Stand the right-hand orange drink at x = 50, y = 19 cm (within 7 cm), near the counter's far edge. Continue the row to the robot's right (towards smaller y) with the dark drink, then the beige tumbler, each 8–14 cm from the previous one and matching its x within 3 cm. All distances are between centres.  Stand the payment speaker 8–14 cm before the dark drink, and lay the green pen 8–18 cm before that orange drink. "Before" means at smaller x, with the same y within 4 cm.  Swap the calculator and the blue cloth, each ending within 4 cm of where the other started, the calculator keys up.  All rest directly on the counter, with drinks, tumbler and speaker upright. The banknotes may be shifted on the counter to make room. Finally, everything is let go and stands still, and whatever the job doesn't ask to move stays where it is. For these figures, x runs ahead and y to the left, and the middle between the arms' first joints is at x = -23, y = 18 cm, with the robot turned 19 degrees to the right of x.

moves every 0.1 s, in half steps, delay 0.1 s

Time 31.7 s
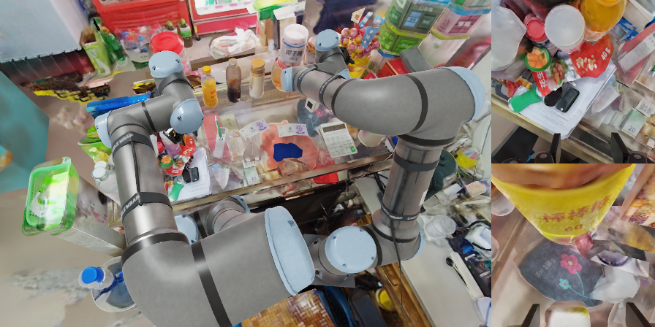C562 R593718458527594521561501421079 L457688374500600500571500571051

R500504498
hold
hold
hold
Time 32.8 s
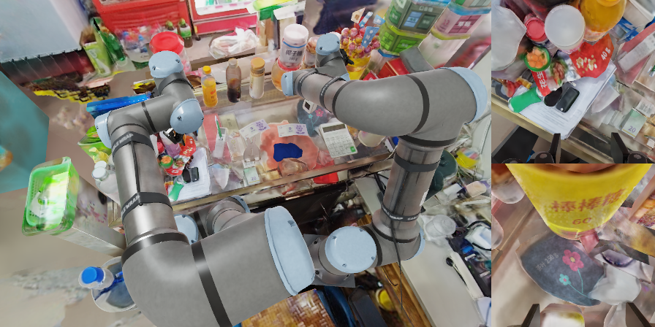C562 R590719457522594525575500434079 L457688374500600500571500571051

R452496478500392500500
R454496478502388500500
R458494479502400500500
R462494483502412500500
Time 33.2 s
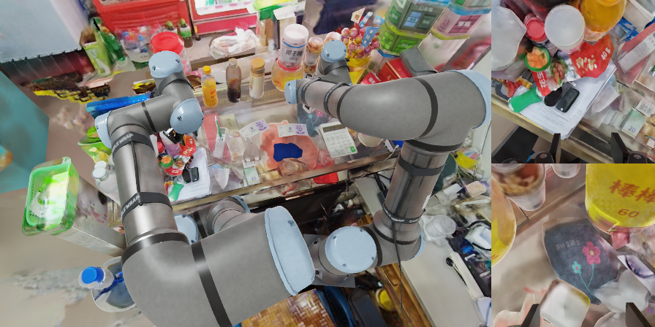C562 R585720454509594532596500474079 L457688374500600500571500571051

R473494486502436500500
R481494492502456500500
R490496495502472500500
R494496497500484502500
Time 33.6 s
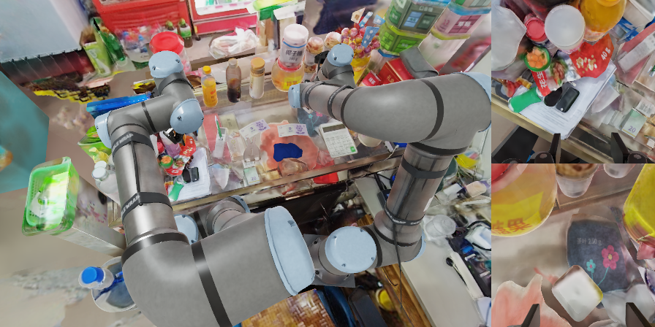C562 R582719453501594534600499499079 L457688374500600500571500571051

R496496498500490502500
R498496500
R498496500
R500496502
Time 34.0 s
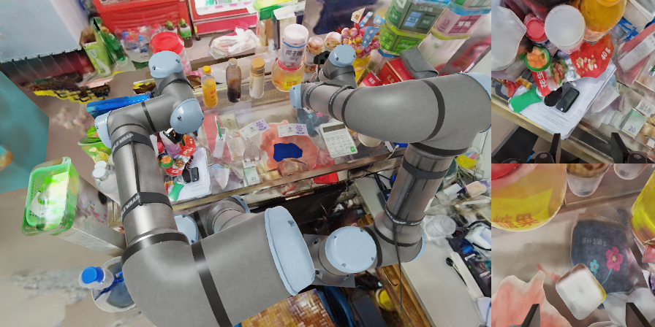C562 R581719452499594534600500503079 L457688374500600500571500571051

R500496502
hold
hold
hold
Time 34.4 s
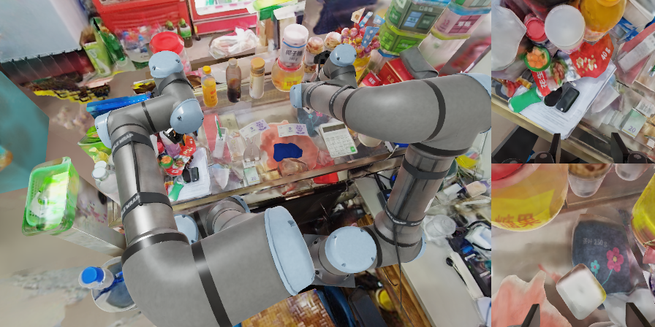C562 R581719453498594534600500504079 L457688374500600500571500571051

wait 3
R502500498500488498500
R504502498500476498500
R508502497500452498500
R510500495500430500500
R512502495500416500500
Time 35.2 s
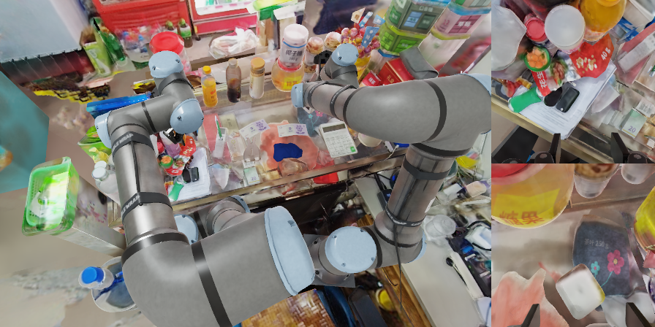C562 R582719453495594534599500516079 L457688374500600500571500571051

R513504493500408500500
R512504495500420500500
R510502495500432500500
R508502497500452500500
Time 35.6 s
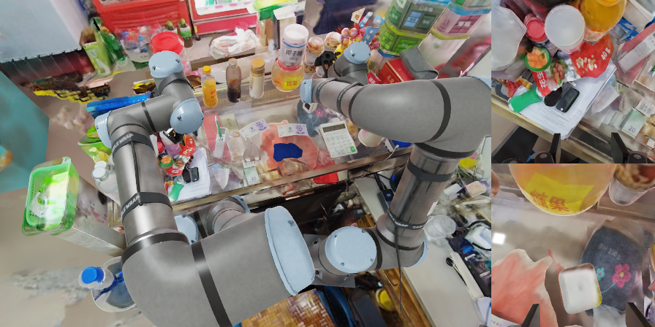C562 R583719452484594529587500550079 L457688374500600500571500571051

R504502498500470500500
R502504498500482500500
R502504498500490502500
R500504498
